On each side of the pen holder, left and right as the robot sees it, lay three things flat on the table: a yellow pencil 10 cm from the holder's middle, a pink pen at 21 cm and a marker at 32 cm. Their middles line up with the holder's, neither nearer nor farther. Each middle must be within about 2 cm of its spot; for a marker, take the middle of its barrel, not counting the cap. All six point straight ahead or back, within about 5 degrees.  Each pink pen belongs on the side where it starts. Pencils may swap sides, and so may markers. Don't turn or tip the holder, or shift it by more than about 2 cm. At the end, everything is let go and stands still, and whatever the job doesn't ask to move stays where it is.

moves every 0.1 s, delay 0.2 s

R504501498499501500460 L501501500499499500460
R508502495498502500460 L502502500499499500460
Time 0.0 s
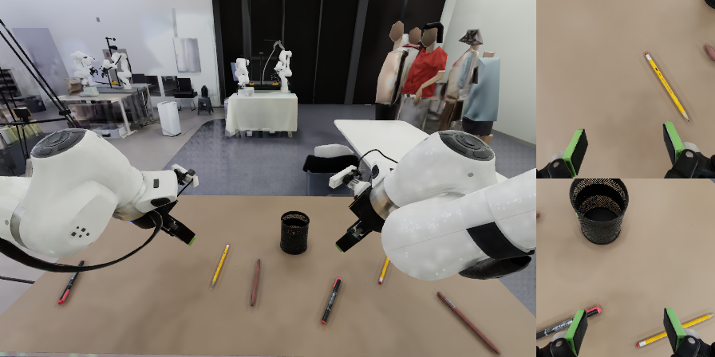C527 R550608370481587546575483563081e599496250 L445609372520587546585508447081e395497252

R527505485494506499460 L507505501496497501460
R542508476490509498466 L512509502493494502467
R553514470487511498474 L520515504488490503476
R553519469487512498483 L524520505485487503485
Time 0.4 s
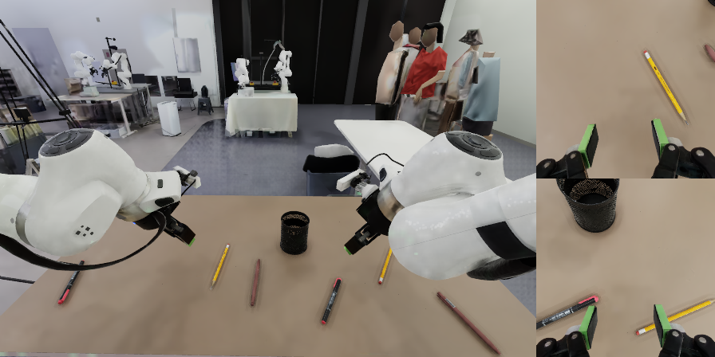C527 R560611365486591539580487558053e600496246 L447611372517590541587506451051e397497256

R555525469487512498492 L527524506483486504494
R556525469487512498500 L527524506483486504500
R556523469487512498500 L526523505484486504500
R556521469487512497500 L525521505484487503500
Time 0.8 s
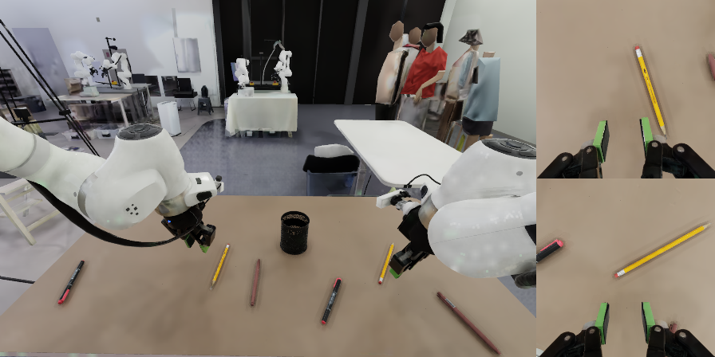C527 R583621351494598521590496544036e602497239 L458621373506598520595500470036e404500270

R551516471487511498500 L520515504488490503500
R546511474488510498500 L517510504491493502500
R529505486493506499500 L509504501495496501500
R515503493497502499500 L504501500497498500500
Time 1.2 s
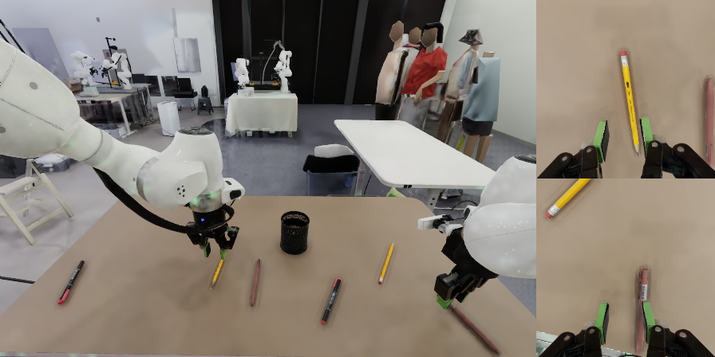C527 R605629338499600503596500528036e602497239 L466629374500600502599500485036e409505284

R503501498
R502500499
hold
hold
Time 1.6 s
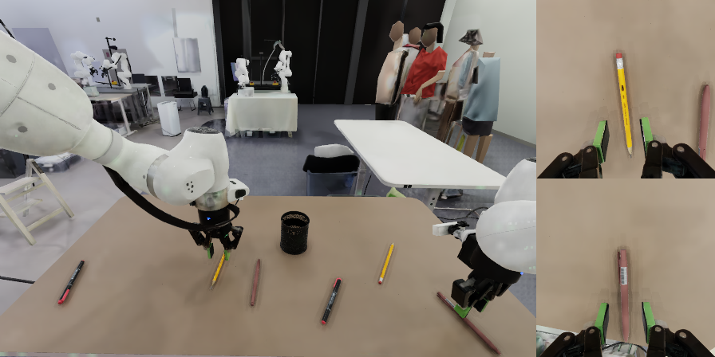C527 R609629337500600500596500527036e602497239 L467629374500600500599500487036e410506287

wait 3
R501503499 L500503500
R500506498 L500505500
R500508497 L501508500
R500505499 L501506501
R500505499 L500506501
R500506499500499500500 L500506501
